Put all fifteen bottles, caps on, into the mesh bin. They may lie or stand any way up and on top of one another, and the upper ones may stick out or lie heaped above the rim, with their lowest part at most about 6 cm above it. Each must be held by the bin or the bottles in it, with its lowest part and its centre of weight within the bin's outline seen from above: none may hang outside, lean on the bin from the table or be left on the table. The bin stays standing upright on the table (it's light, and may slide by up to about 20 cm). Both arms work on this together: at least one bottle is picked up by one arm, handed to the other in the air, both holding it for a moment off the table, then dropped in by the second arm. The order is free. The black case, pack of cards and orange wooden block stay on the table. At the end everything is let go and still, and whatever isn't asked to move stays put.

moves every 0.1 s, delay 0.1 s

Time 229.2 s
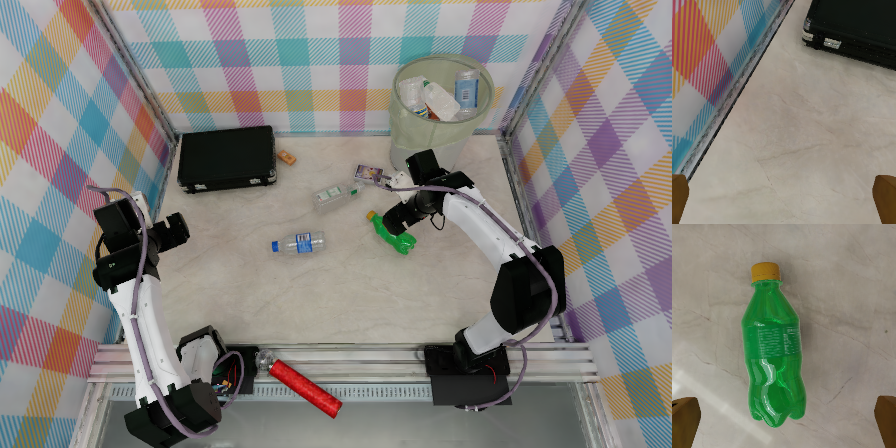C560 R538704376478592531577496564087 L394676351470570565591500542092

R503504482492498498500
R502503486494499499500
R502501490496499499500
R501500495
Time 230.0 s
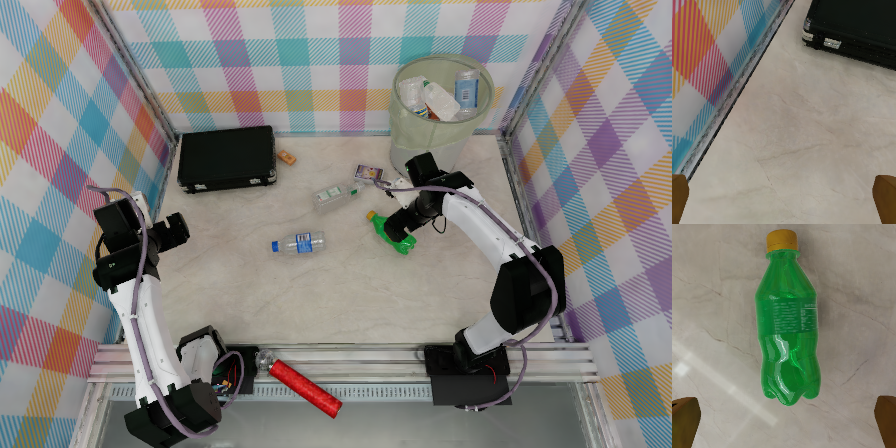C560 R539706371479595524575500566087 L394676351470570565591500542092

R500498502
R500498502
R500498501
R500498501
R500498501
R500498501
R500498501
R500498501
R500498501
hold
R500498501
R498510504
R495521507501499500500
R493532509
R491539511501498500500
R490543514
R489543516501498501500
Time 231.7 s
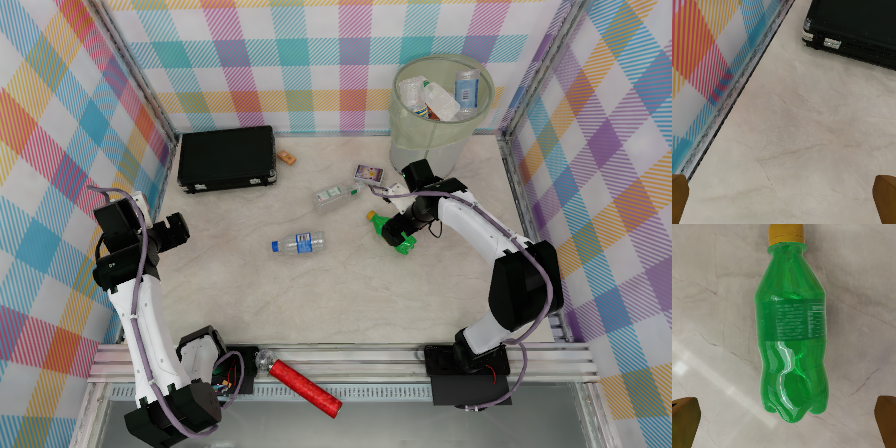C560 R537715372480595523575500567087 L394676351470570565591500542092

R490539516502498501500
R490534515502498501500
R491529513503498501500
R492522510502498501500
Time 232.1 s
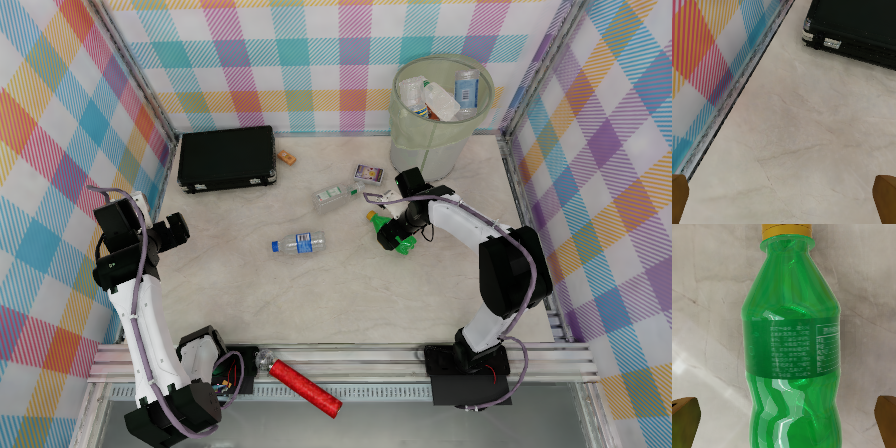C560 R535724375479595523574500567087 L394676351470570565591500542092

R494520508
R495520507
R496521505
R496522503
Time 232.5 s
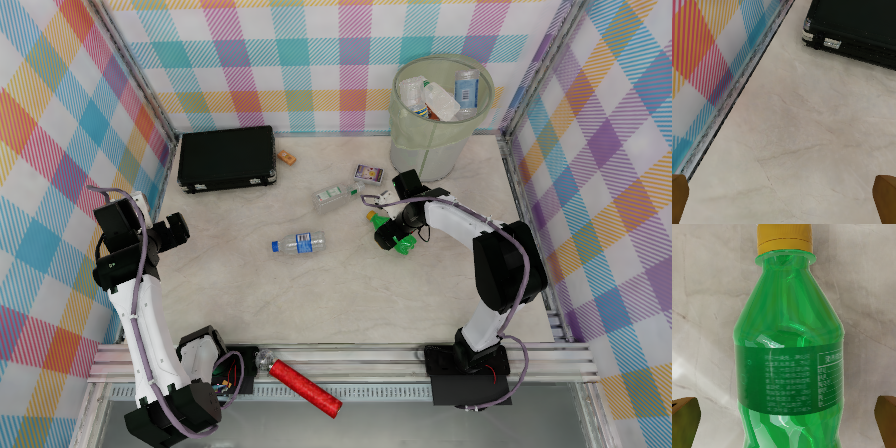C560 R534727377479595524574499568087 L394676351470570565591500542092

R496521503
R496520503
R496520503
R497518502
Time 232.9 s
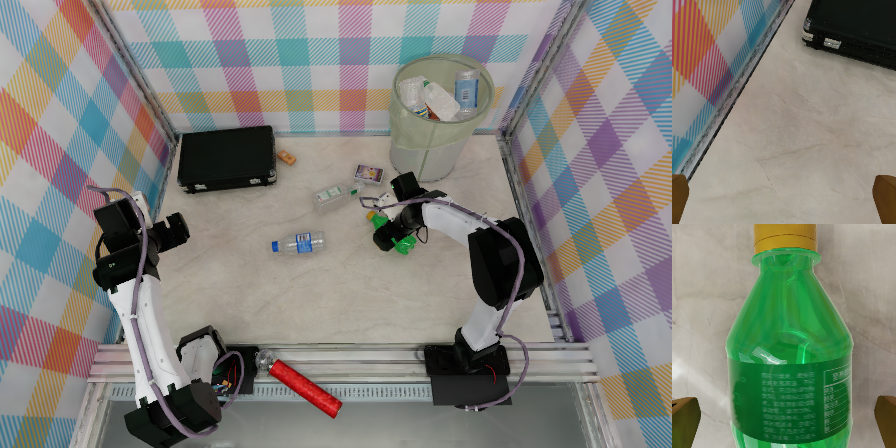C560 R534730377479595524573499568087 L394676351470570565591500542092

R498515501500499500480
R498513501499499500480
R498512500499499500489
R498512500
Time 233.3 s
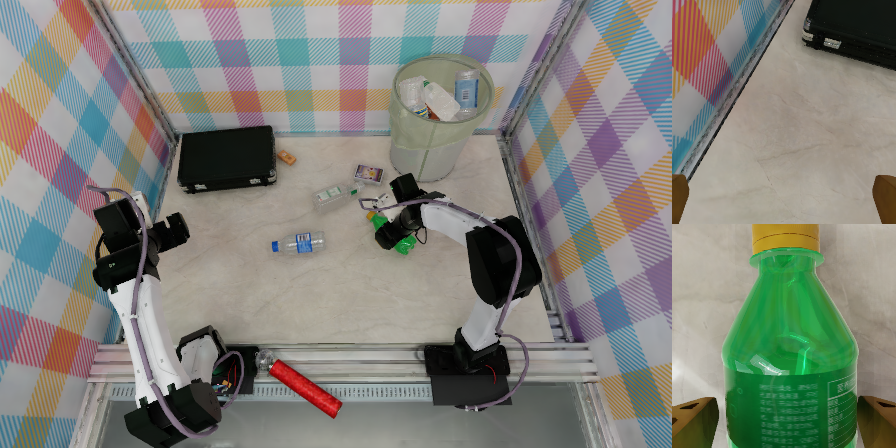C560 R534731377478595524573499568068 L394676351470570565591500542092

R498512500
R499510500
R499506499499499500468
R499502500500500501468
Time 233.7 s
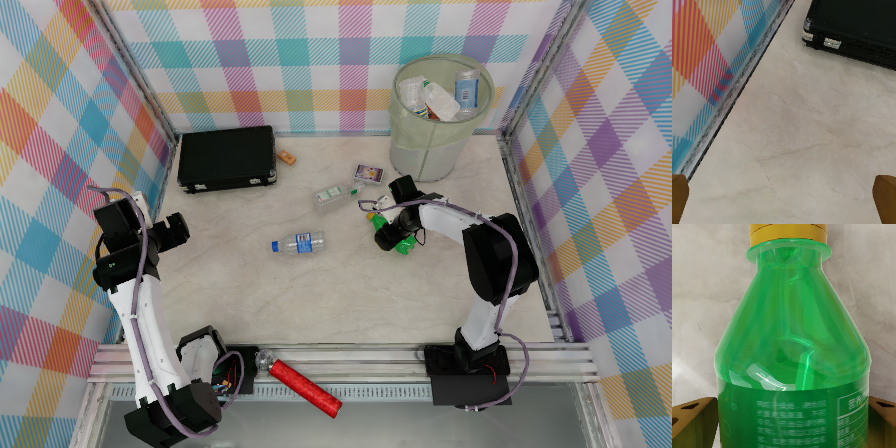C560 R533734378479595523573499569059 L394676351470570565591500542092

R499501500500500501478
R500501500500500500478
R500500500500500500479
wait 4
R500482500505500503490
R500464500510500505490
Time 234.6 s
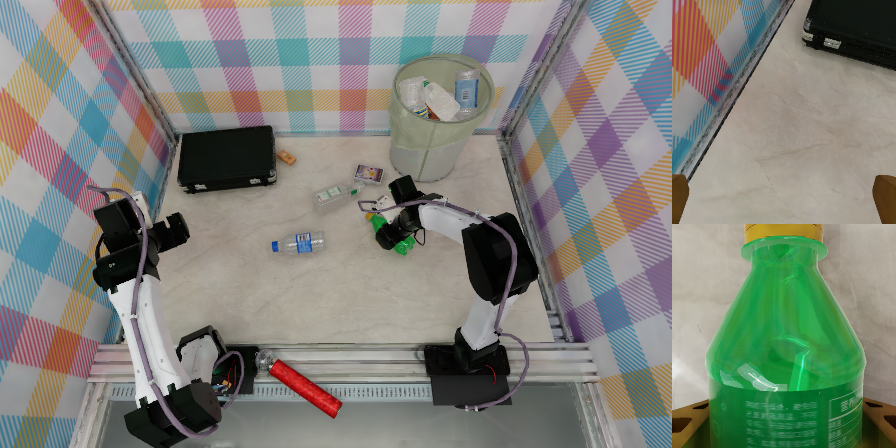C560 R533734378478595524573499569058 L394676351470570565591500542092

R504442504515502507490
R507423513520505508490
R511414520523508509490
R516417522522511508490
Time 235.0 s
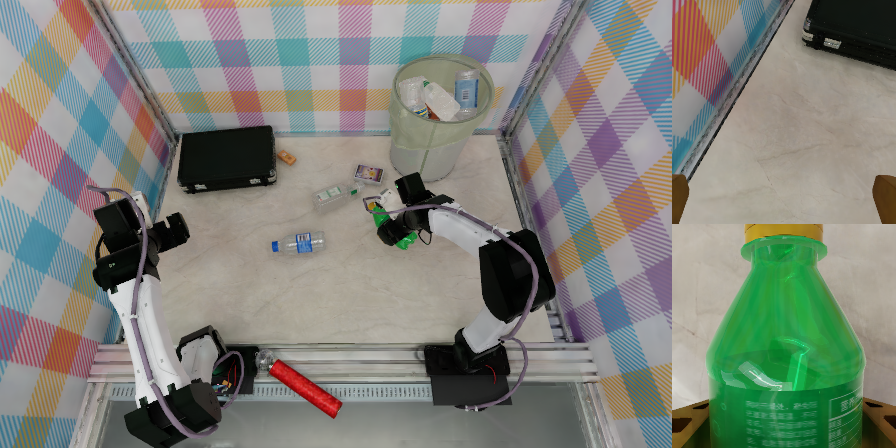C560 R533718379472588539573494568058 L394676351470570565591500542092

R520418526521513508490
R521415530522514509490
R517433523517512507490
R518431523517513506490
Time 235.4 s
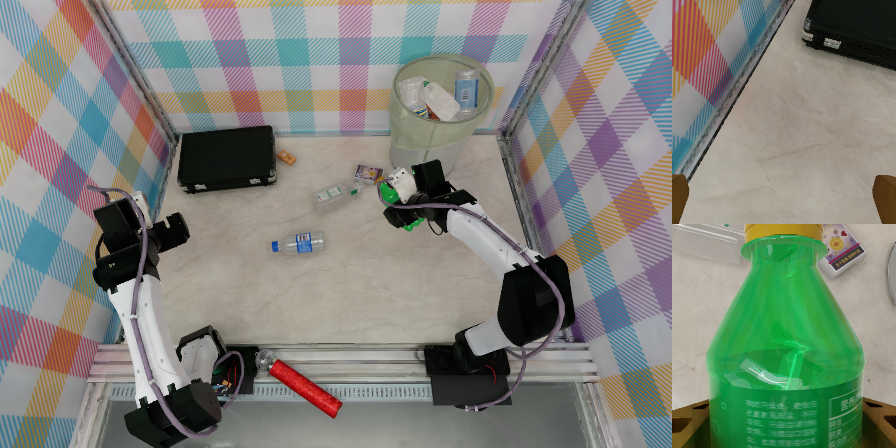C560 R537699385468577556579488560058 L394676351470570565591500542092

R519426526519513507490
R518434523517512506490
R521426525519513507490
R522419528521514507490
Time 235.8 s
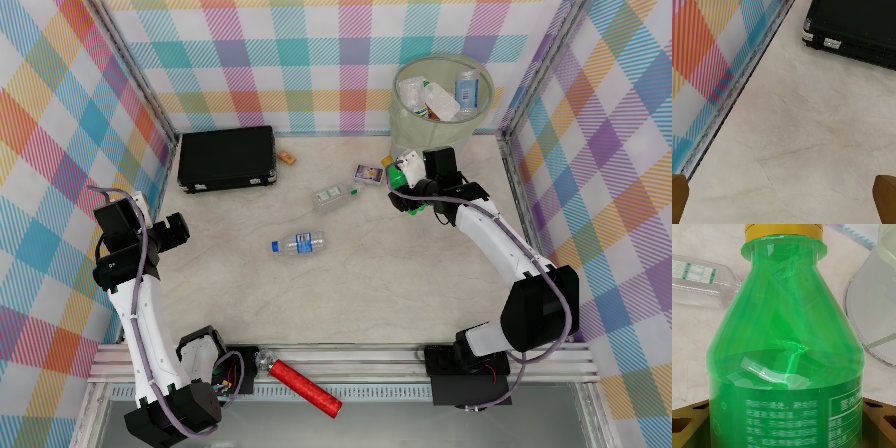C560 R538689390468570563582487556058 L394676351470570565591500542092

R520428525519513506490
R522423528520514507490
R524421530520514507490
R522430526518513506490
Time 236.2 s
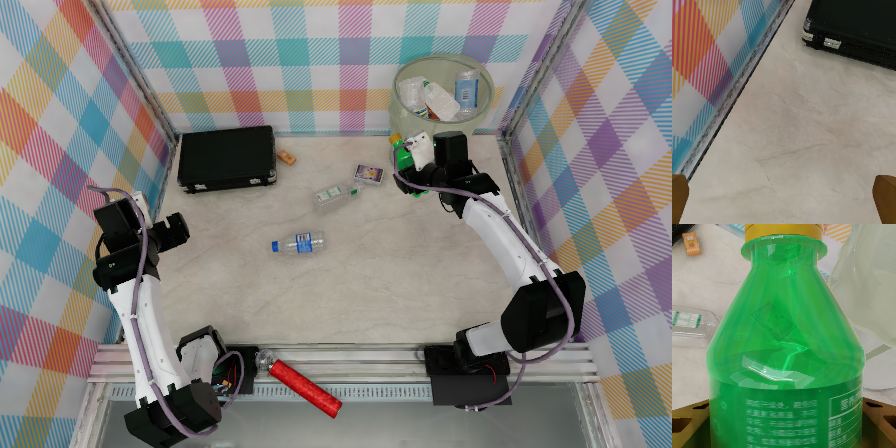C560 R541673397469560574586485548058 L394676351470570565591500542092

R523428531519514507490
R524432534518514507490
R528425542519515508490
R525435532517513506490
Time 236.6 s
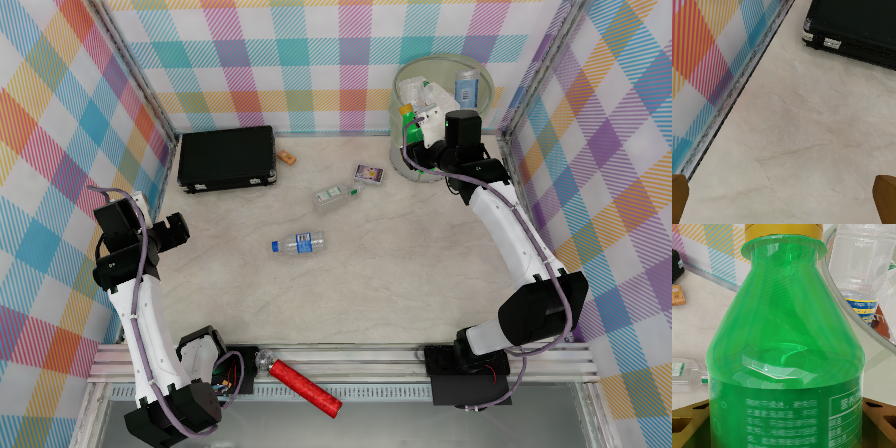C560 R544659407472549583590483540058 L394676351470570565591500542092

R526433531517513506490
R526437532516513506490
R530433540516515507490
R533440541515515507490
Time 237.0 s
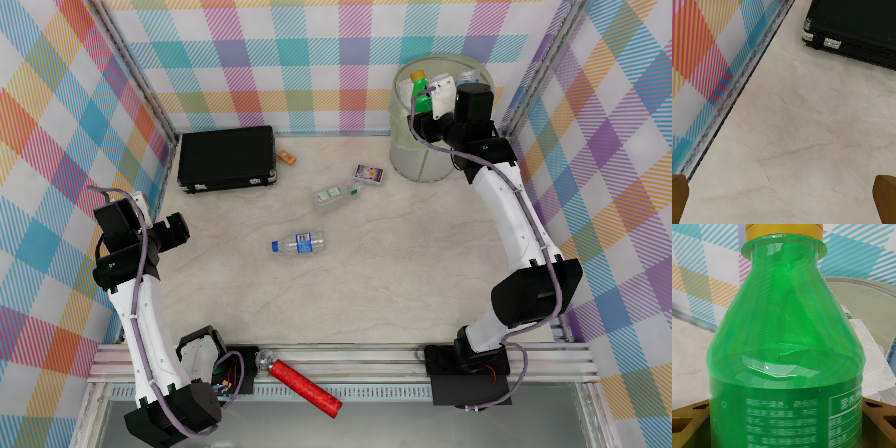C560 R549643419477537590594483531058 L394676351470570565591500542092

R534445539514515506490
R535455537511514506490
R536461535510514505490
R537471533507514505490
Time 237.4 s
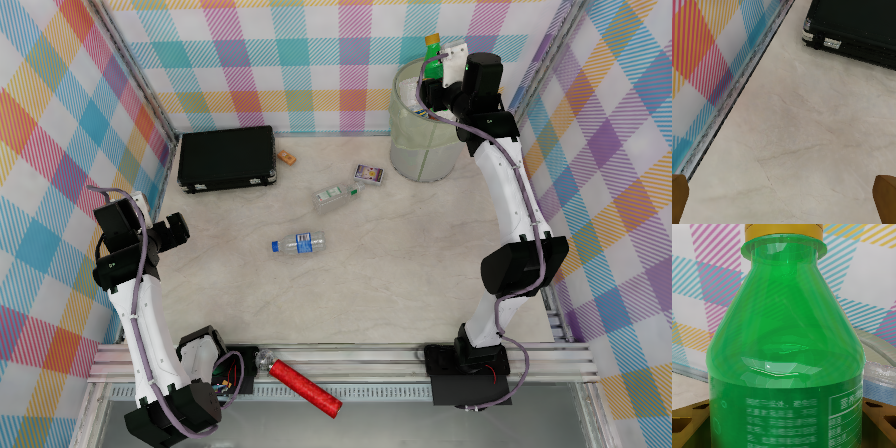C560 R554635432482528594596484523058 L394676351470570565591500542092

R538481532505513504490
R537491530503513504490
R538499528502513504490
R537506524501513504490
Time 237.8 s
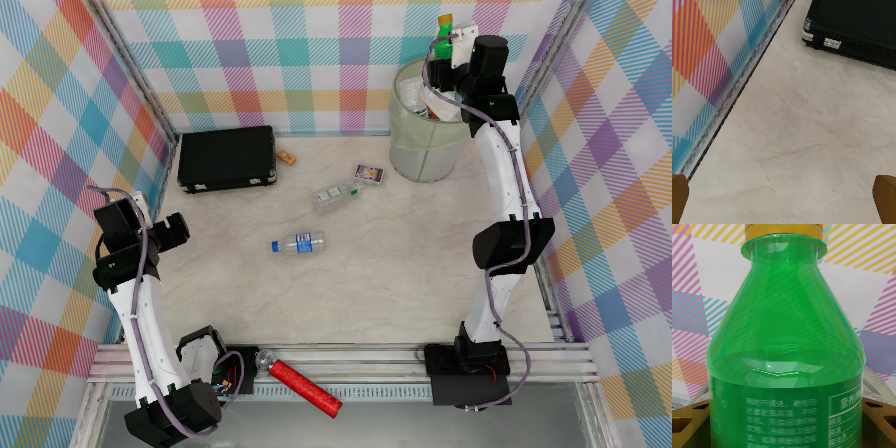C560 R561636443488526596598485517058 L394676351470570565591500542092

R536509522501512504490
R535511519502512503490
R534510518503511503490
R530507514505510503490
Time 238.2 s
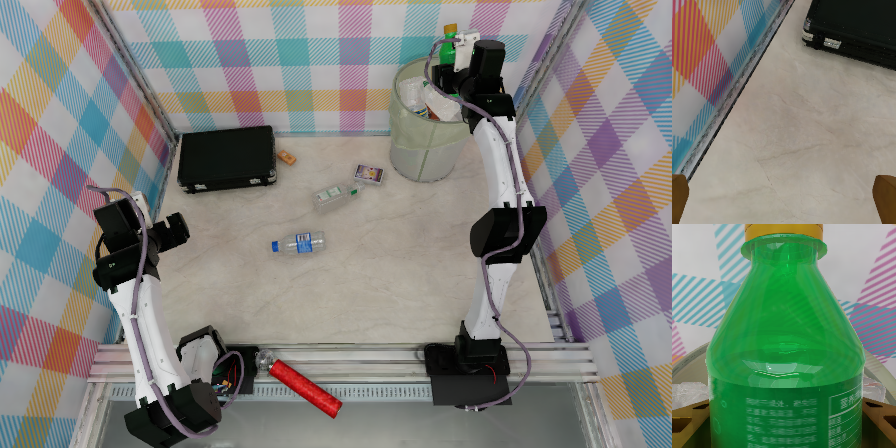C560 R567646450492532594598487513058 L394676351470570565591500542092

R527508513505510503490
R524509511505509502490
R521497509506508502490
R520493507507508502490
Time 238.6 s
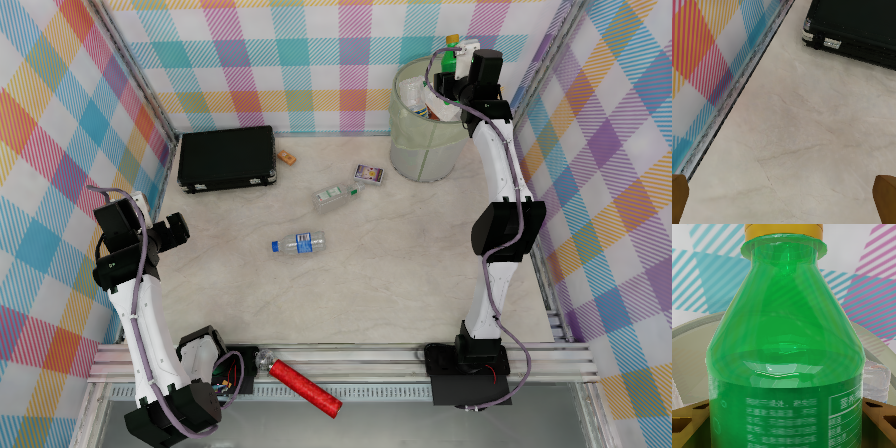C560 R570654452494534594599488511058 L394676351470570565591500542092

R520493506507508502490
R519498505506508502490
R519497503504508502490
R518497501503507502490
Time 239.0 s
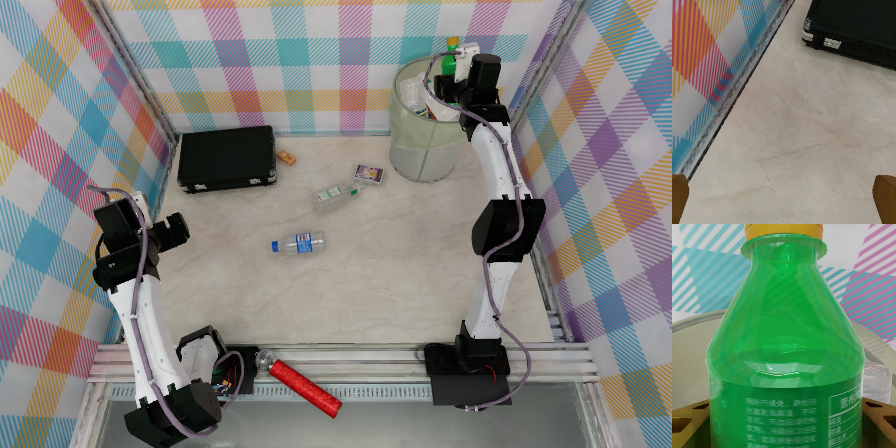C560 R570656454495531595599488510058 L394676351470570565591500542092

R518500500502507502490
R518503500501507502490
R518504499500507502490
R517505497499507502529
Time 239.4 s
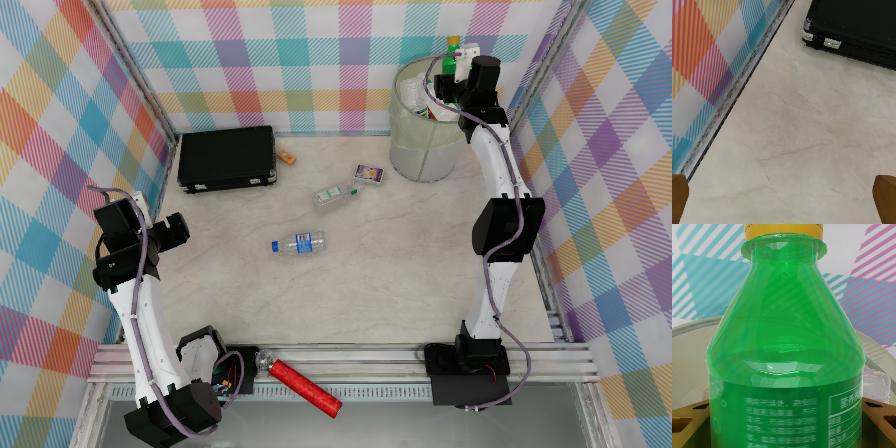C560 R571656455495528596599487509058 L394676351470570565591500542092

R517505496498507502529
R516503496498507502521
R517490496501507502500
R517487497502507502500
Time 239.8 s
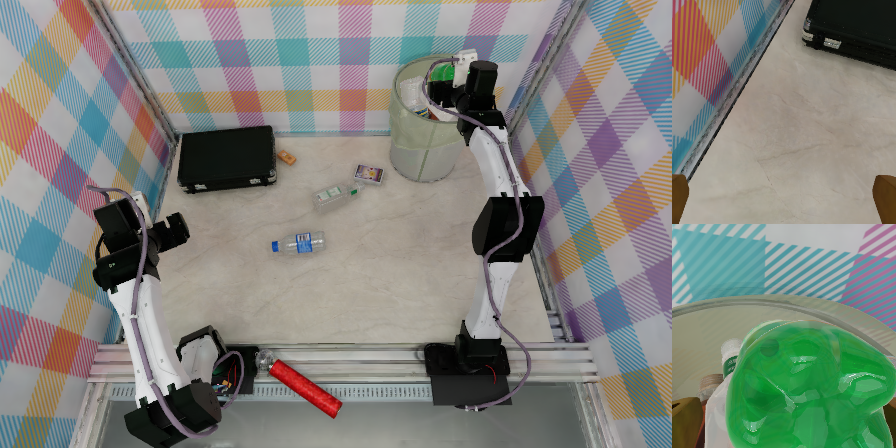C560 R571661455495532595599488509085 L394676351470570565591500542092

R517487497502507502500
R515487497502506501500
R511487497502505501500
R505487497502503500500
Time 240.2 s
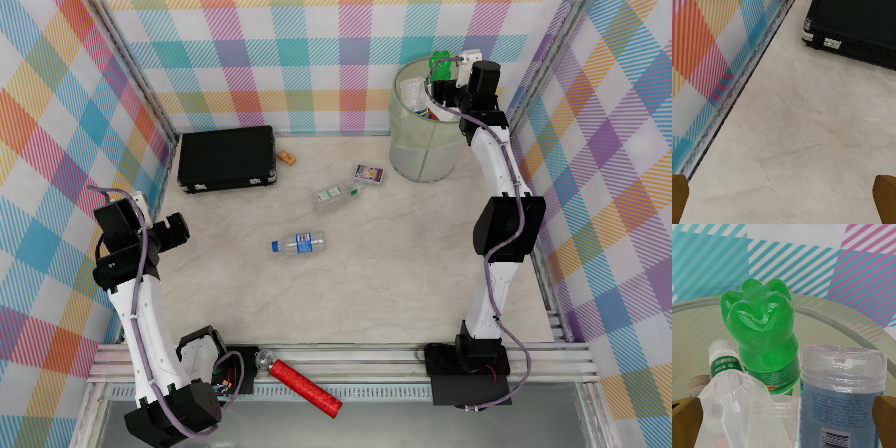C560 R575661455500532595599489504085 L394676351470570565591500542092

R501487497
R499486498
R498486498503499500500
R498486498503499500500
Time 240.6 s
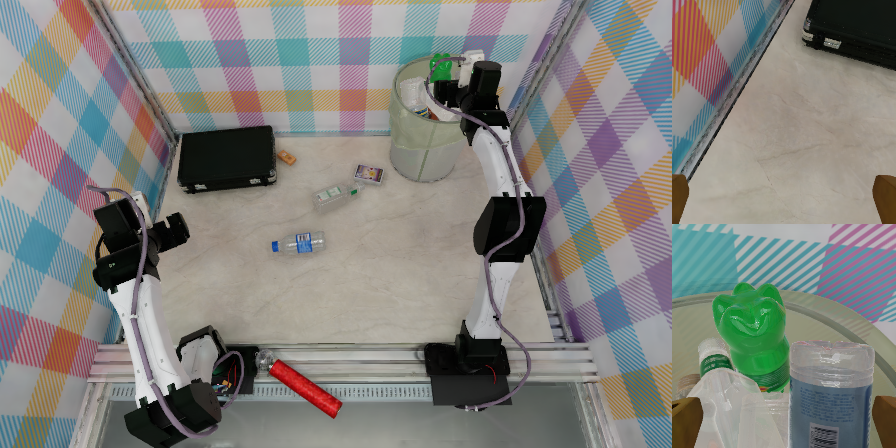C560 R576660455501532595599489502085 L394676351470570565591500542092

R498490498
R498491498
R498493499
R498496500
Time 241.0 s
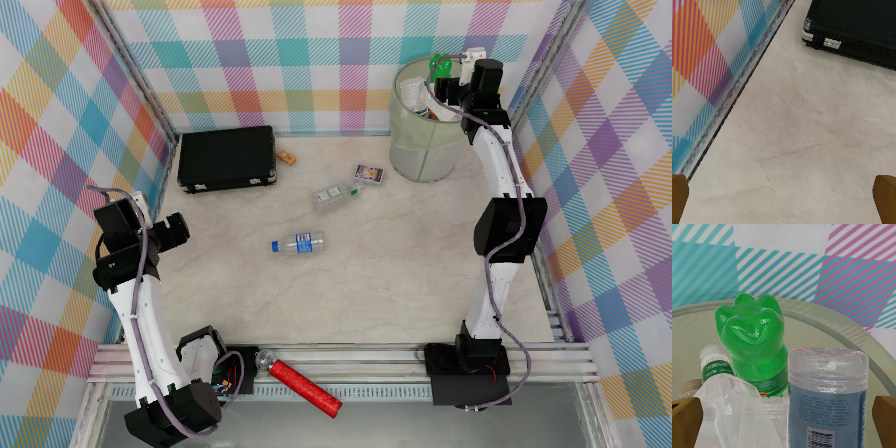C560 R576658454501531595599489502085 L394676351470570565591500542092

R498499500
hold
R498501501
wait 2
R495495488494496496500
R490488475489493493500
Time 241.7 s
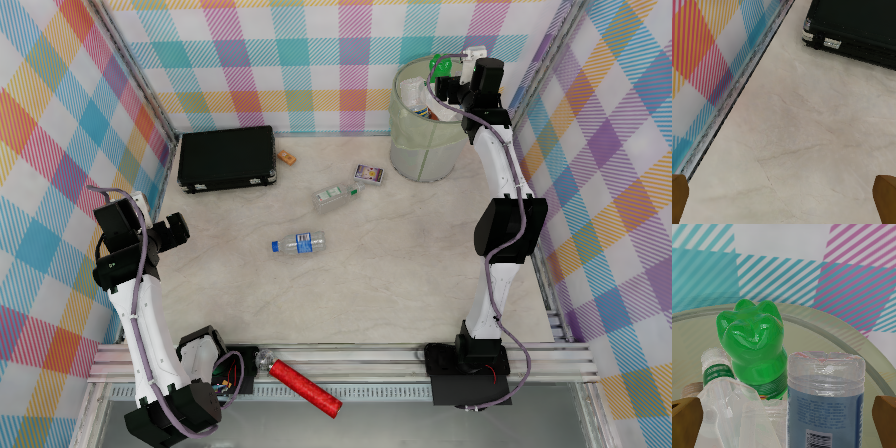C560 R576657453501532595599488503085 L394676351470570565591500542092

R483486465486490491500
R476486459485487490500
R469497459484486490500
R463509463483484490500
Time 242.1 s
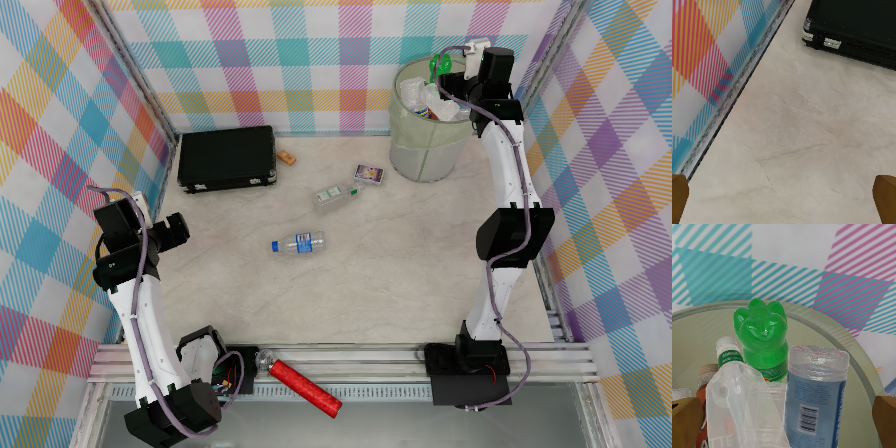C560 R573647444498538592598482510085 L394676351470570565591500542092

R459520465483483490500
R460523467484483491500
R461522467486483491500
R461520467487483492500
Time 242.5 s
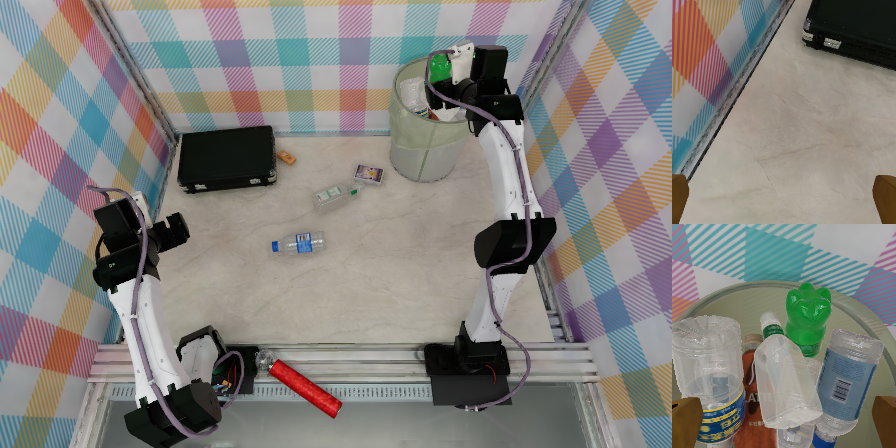C560 R560647433487548587593476527085 L394676351470570565591500542092

R461524468488483492500
R461530469488483492500
R461535471487483492500
R461536472488483492500
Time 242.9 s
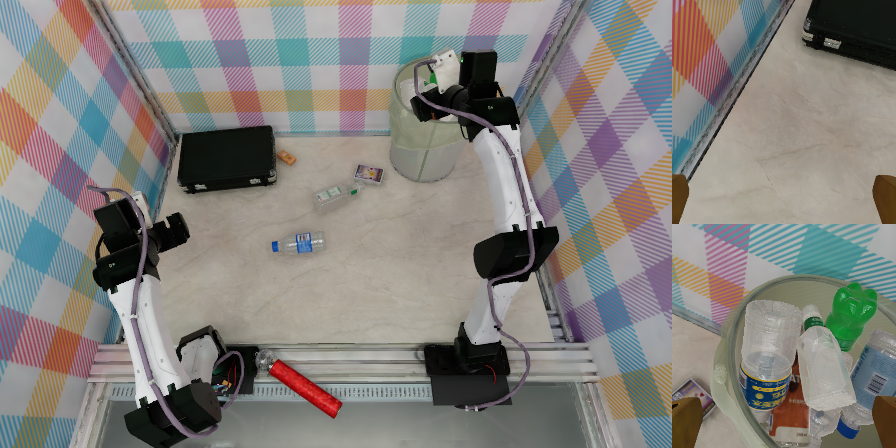C560 R550648425480553582588473539085 L394676351470570565591500542092

R462537473488483493500
R463539472489483493500
R464538472489483493500
R464539472489483493500
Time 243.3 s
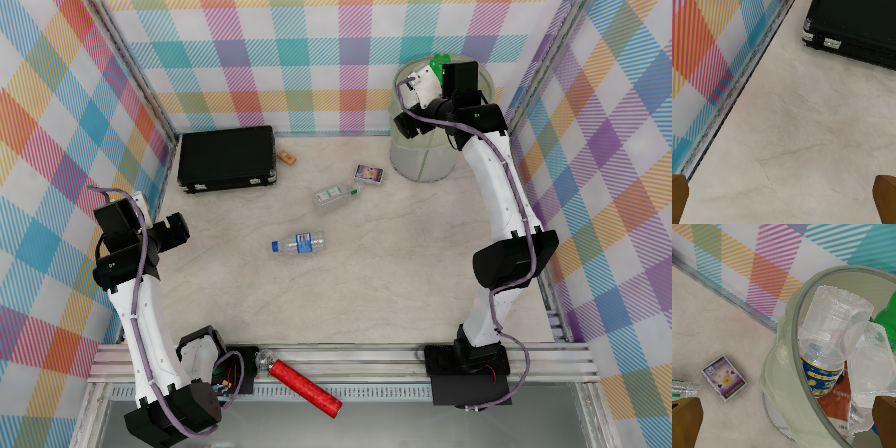C560 R539654417471560574579471554085 L394676351470570565591500542092

R464539473489483493500
R465541472489483492500
R466542471488483492500
R467543470488483492500
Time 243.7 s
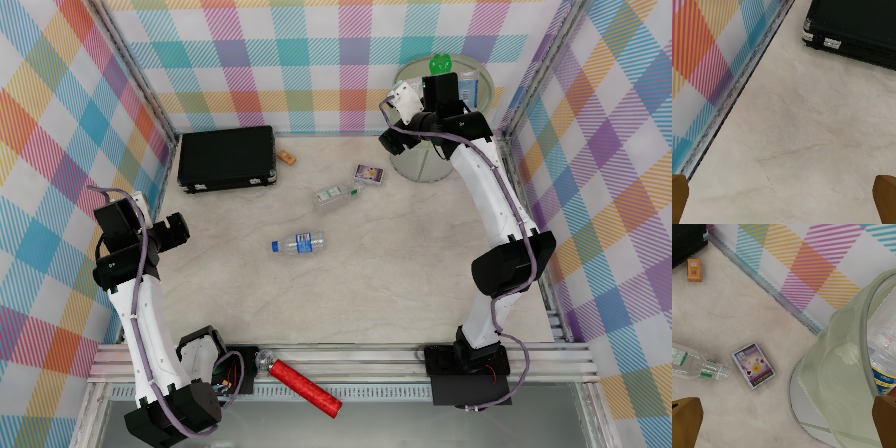C560 R530660411465565567570471565085 L394676351470570565591500542092

R468542470488483492500
R468543469488483492500
R468543469488483492500
R468544468487483492500
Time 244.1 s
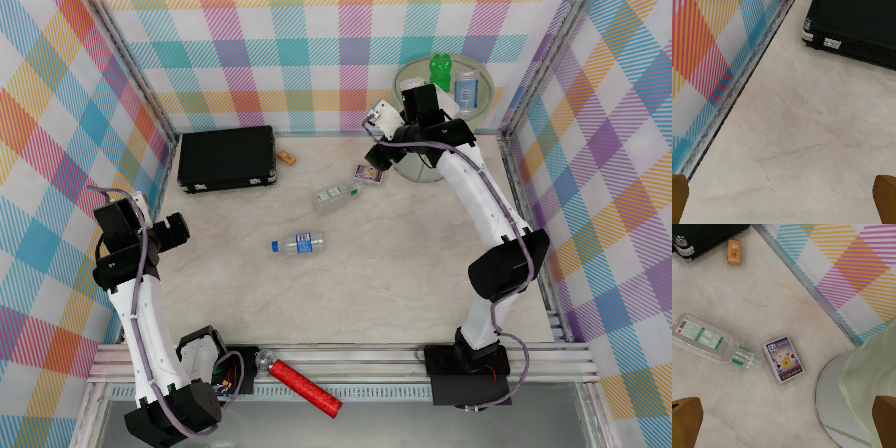C560 R520667404460571558559471575085 L394676351470570565591500542092

R469545468487483492500
R469547468486483492500
R469551468485482491500
R469554469484482490500
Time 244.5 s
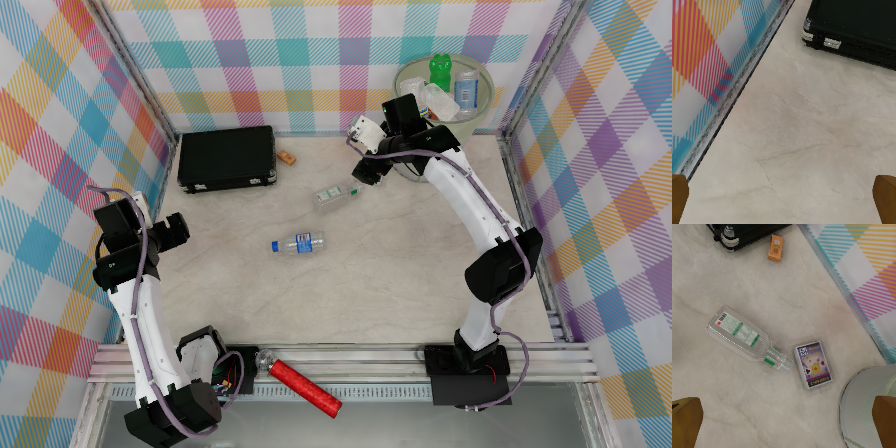C560 R511671396455574550547472584085 L394676351470570565591500542092

R468559469483482489500
R468562470482482489500
R468560470483482489500
R469555470484483489500
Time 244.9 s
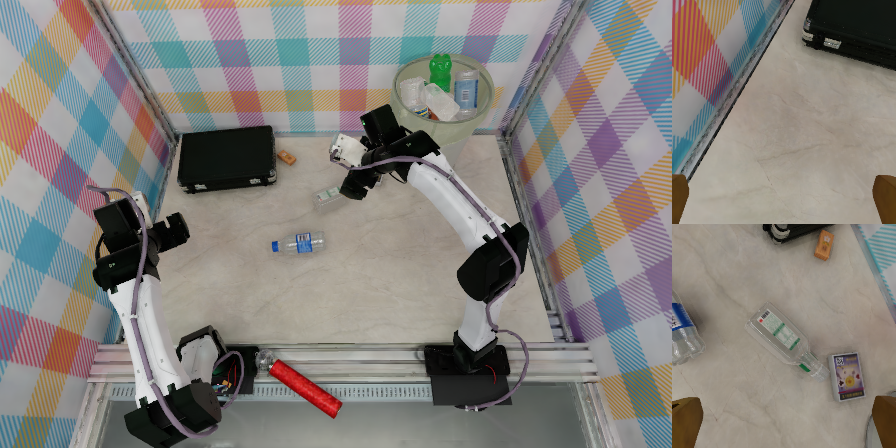C560 R501680389454581537532476592085 L394676351470570565591500542092

R468550470485483490500
R468548469485483490500
R469548469485482489500
R471550468484483489500
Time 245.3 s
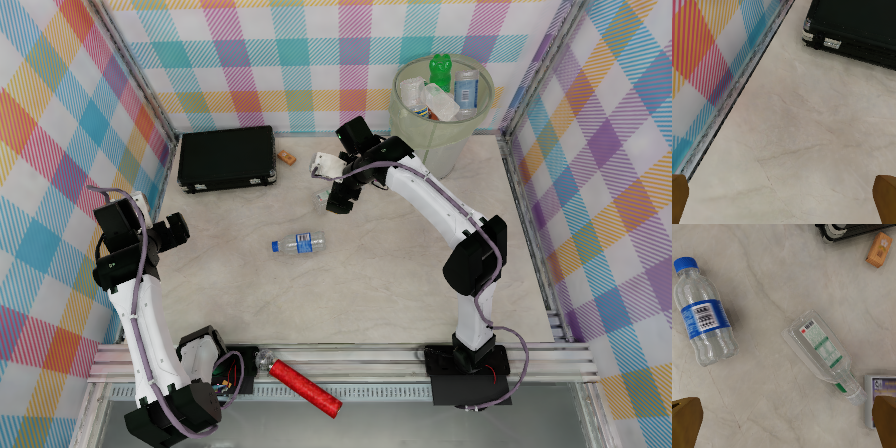C560 R491687382455585525517481597085 L394676351470570565591500542092

R482544474486487490500
R485544473486488490500
R486541475487488490500
R484540475487488490500
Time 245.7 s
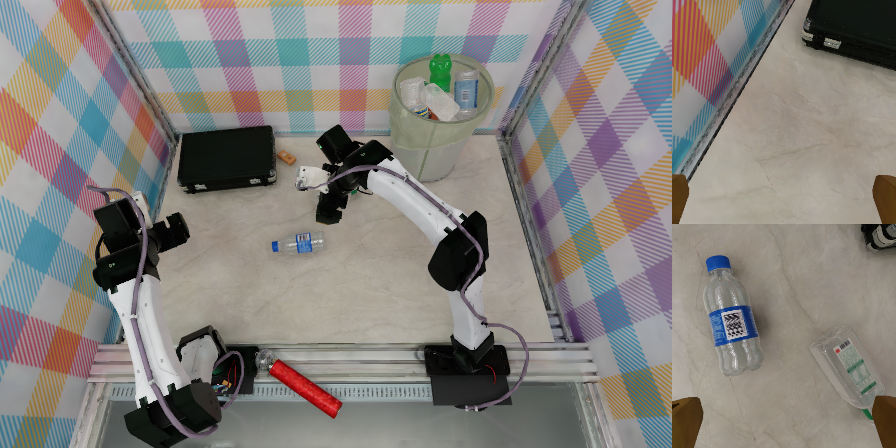C560 R484692378456588517507484599085 L394676351470570565591500542092

R489539477487490491500
R493540477487491491500
R496538479487492491500
R494537481488492491500
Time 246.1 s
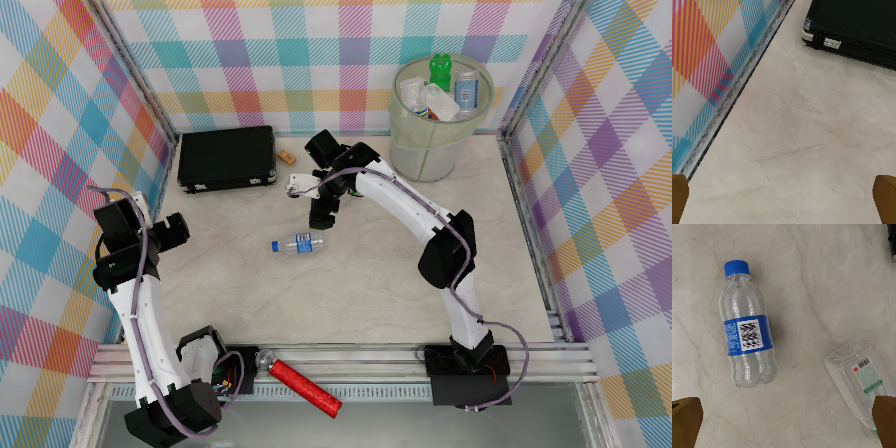C560 R481695376458590512501487599085 L394676351470570565591500542092

R494537480488492491500
R495538479487493491500
R496537479487493491500
R497536480488493491500
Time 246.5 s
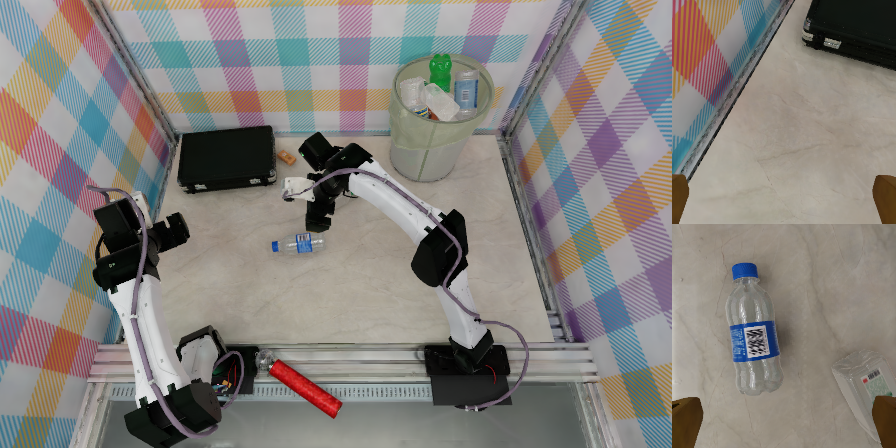C560 R478697374460591509497489599085 L394676351470570565591500542092

R497536480488493491500
R500534481488494491500
R501532482489495492500
R503532483489495492500
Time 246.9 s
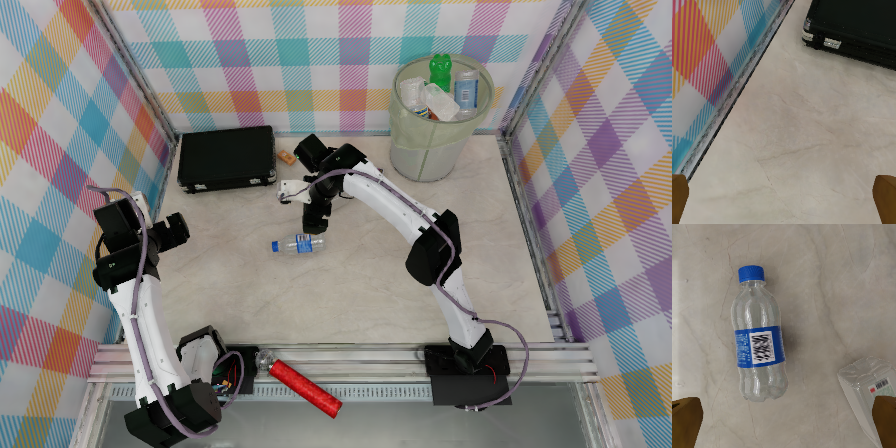C560 R476698374461592507496490599085 L394676351470570565591500542092

R503531483489496493500
R503531483489496493500
R503531484489496493500
R503529485491496493500
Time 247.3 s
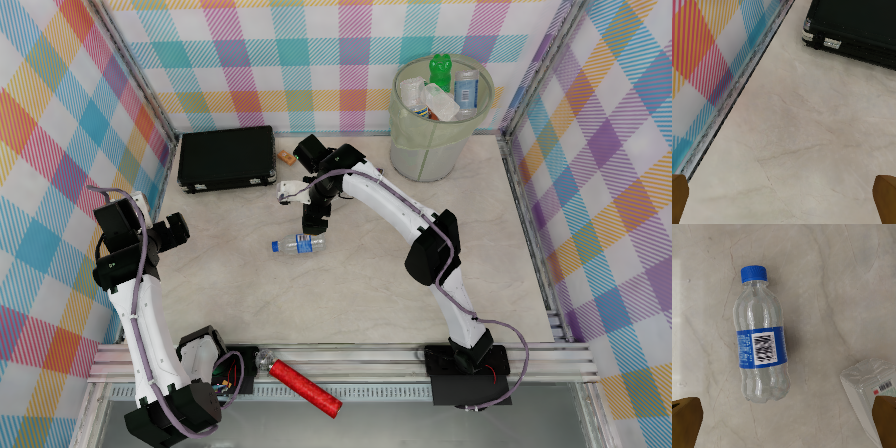C560 R476700373462592504494493600085 L394676351470570565591500542092

R503521489493497494500
R503510493496498497500
R502502497
hold
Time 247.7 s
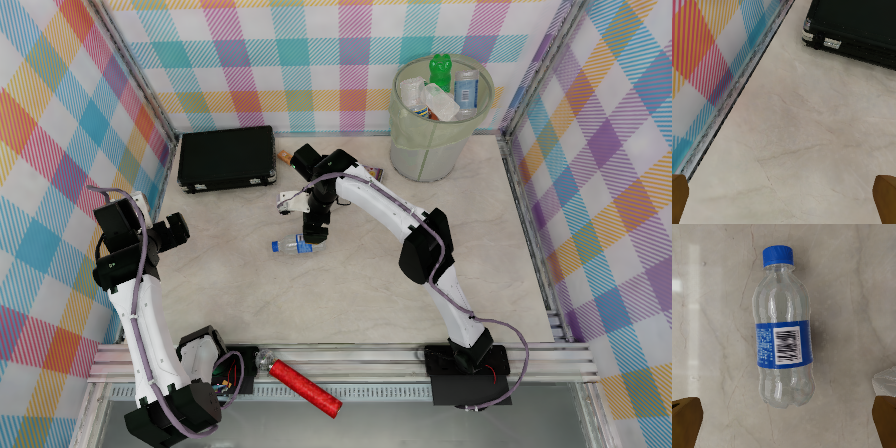C560 R477706369466594497491500600085 L394676351470570565591500542092

hold
R501499502
R501499502
R501499502
R500499502
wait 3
R497510500
R495521499
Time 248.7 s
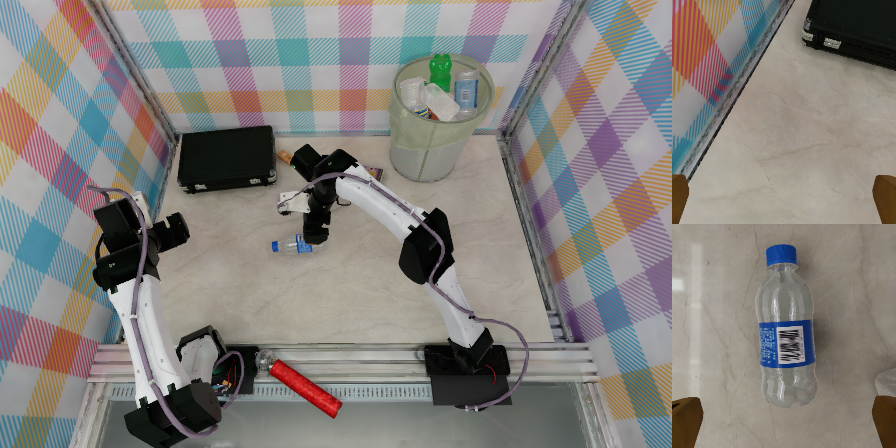C560 R477708369467594496491502600085 L394676351470570565591500542092

R493532498
R488531500502499502500
R483527503504499504500
R480527504505499505500
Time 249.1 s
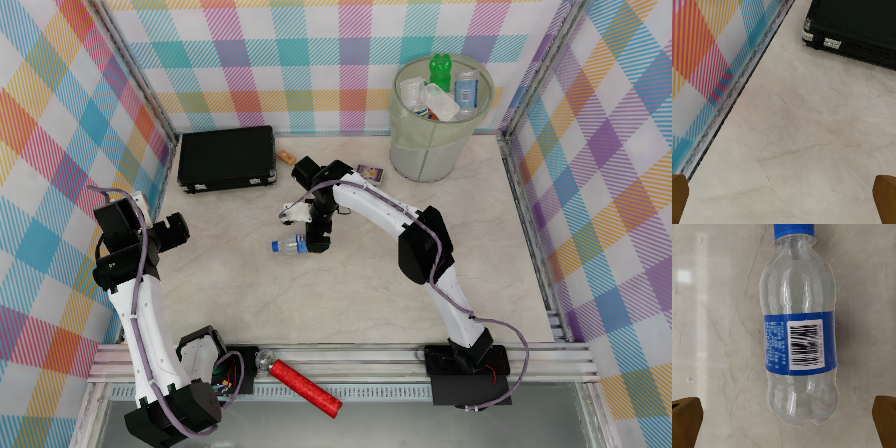C560 R477718367470595493490504599085 L394676351470570565591500542092

R481529503504499504500
R483529503503499503500
R484527503502499502500
R488521503
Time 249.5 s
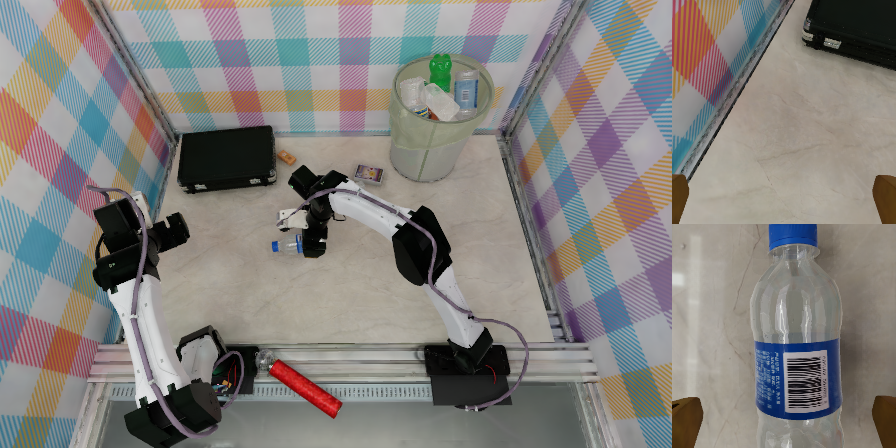C560 R474725368468594495488501599085 L394676351470570565591500542092

R490520501
R492517500
R492518499
R492519499
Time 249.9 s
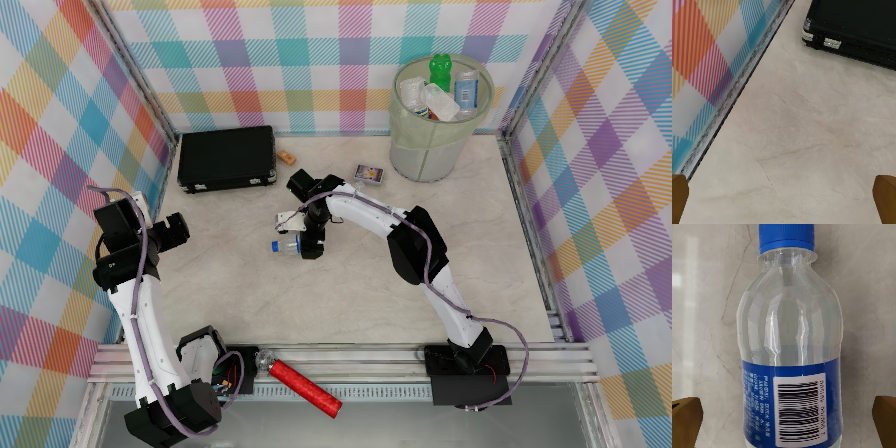C560 R473728368467594495488501599085 L394676351470570565591500542092

R492520499
R493519499
R493518498
R494515498500500501477
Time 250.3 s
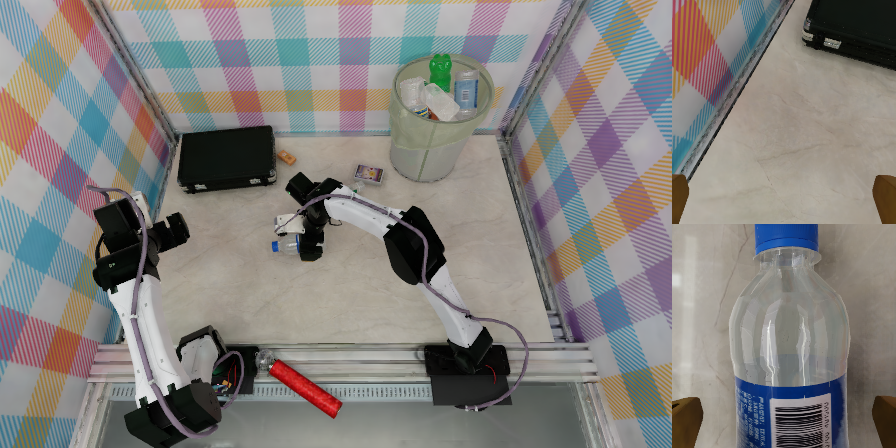C560 R472731368467594495487501599085 L394676351470570565591500542092

R495513498500500501477
R495511498500500500488
R495509499
R495509499
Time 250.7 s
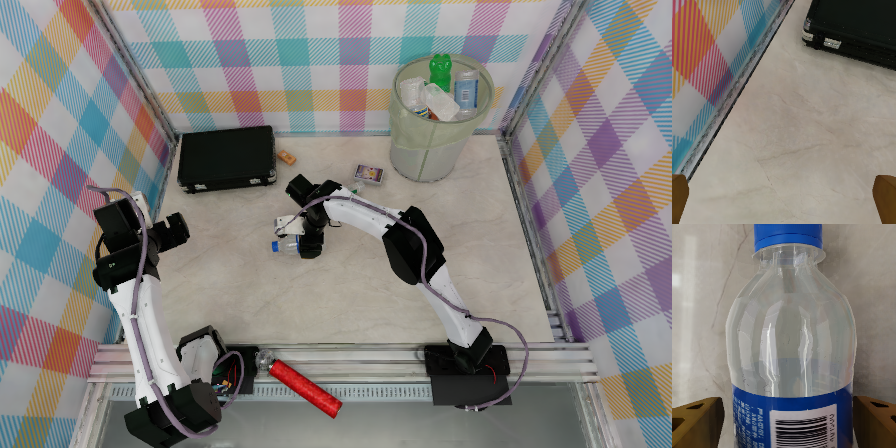C560 R472732368467594495487501599063 L394676351470570565591500542092

R495508499
R495506499501500501468
R497503500501501501468
R499502500500501500477
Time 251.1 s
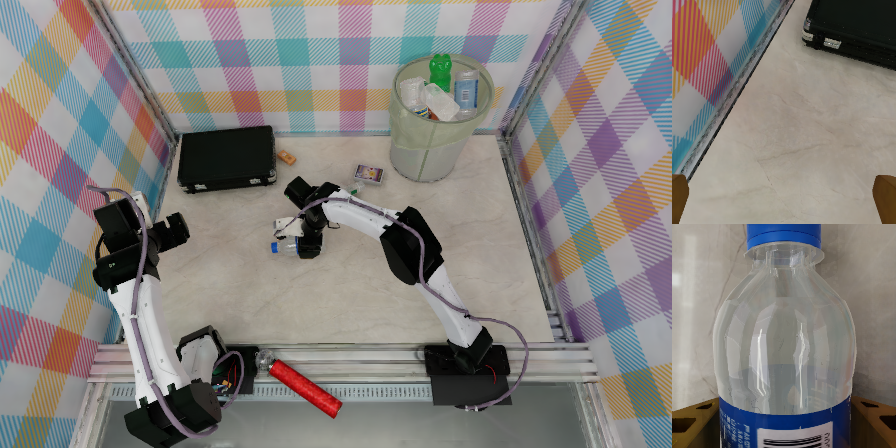C560 R470734368467594495486500599054 L394676351470570565591500542092

R500502500500501500478
R501501500500501500478
hold
hold
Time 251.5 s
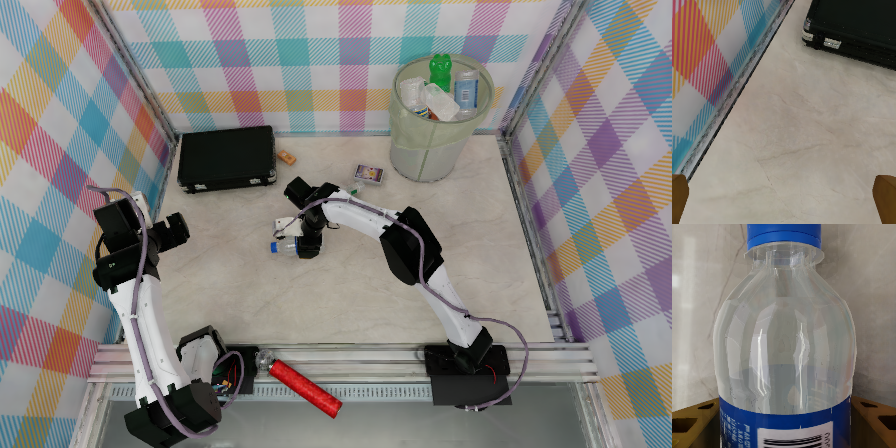C560 R470734368466594495487500599054 L394676351470570565591500542092

hold
R501502499
R501501499
R501501499
R502501499
R502501499
R502501499
R502480499503500503490
R501458499506500507490
R512439506509504511490
R521421514513507514490
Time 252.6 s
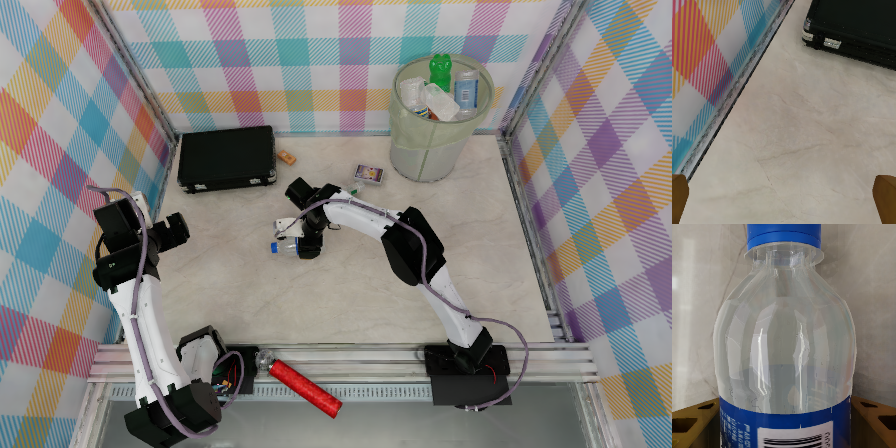C560 R473730366465593497488498599054 L394676351470570565591500542092

R515426517512507514490
R519424527514510515490
R526429533515512515490
R536431532514515514490
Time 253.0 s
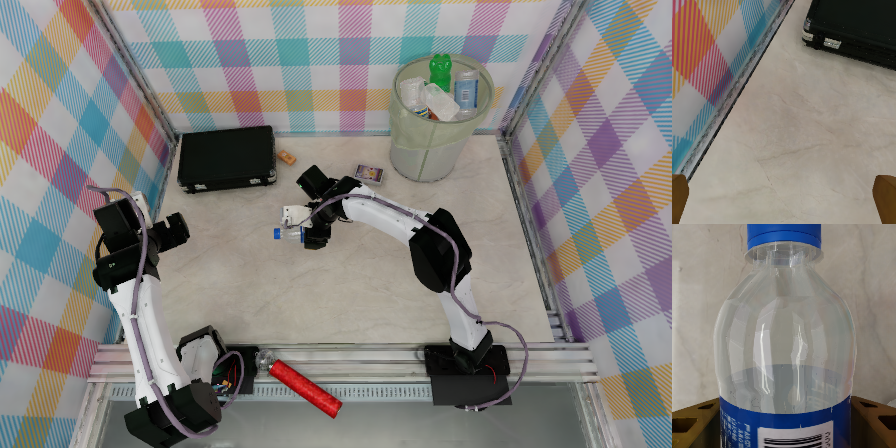C560 R477715370455589508495488599054 L394676351470570565591500542092

R538424536516516515490
R524435529514512513490
R524436529515512512490
R528438529515514512490
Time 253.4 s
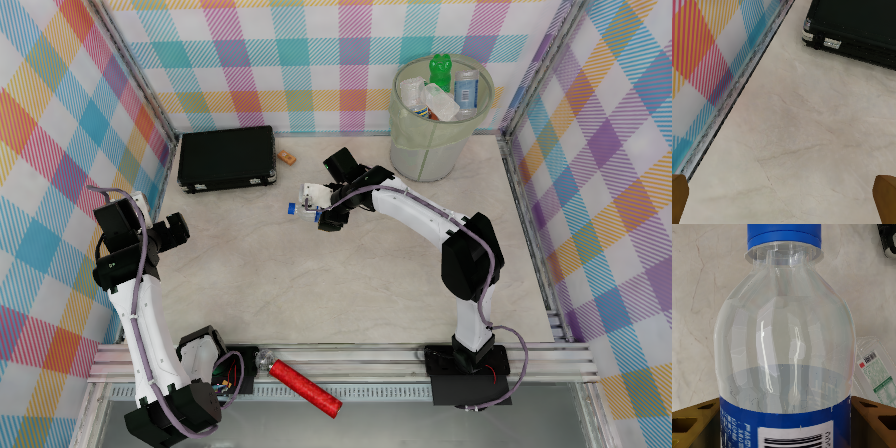C560 R486700378447582523509478597054 L394676351470570565591500542092

R536434533516516512490
R530440529514514510490
R530436531516515511490
R531436531516515511490
